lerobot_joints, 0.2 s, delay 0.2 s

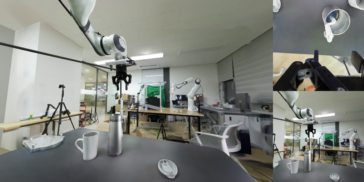R joints 4 21 3 -87 -2 113 -3, 687 66 402, 9 -2 -100, -15 99 -3, 58. Camera 189 -275 343, 90 42 8, 42 -91 1
{"j1.pos": 3.6, "j2.pos": 21.3, "j3.pos": 2.6, "j4.pos": -86.8, "j5.pos": -1.8, "j6.pos": 112.7, "j7.pos": -2.7, "grip.pos": 69}

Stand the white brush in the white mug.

{"j1.pos": 4.4, "j2.pos": 23.3, "j3.pos": 1.9, "j4.pos": -86.5, "j5.pos": -2.4, "j6.pos": 110.9, "j7.pos": 2.5, "grip.pos": 58}
